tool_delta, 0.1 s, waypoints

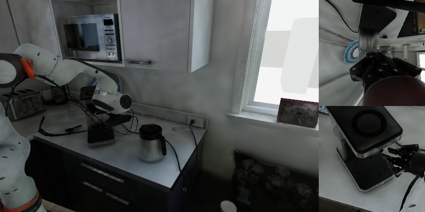R -359 454 1059, -58 44 69, -77 -1 -64, 28. Camera 696, -1 37 93, 100 2 0

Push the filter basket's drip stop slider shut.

R505501514500499499499
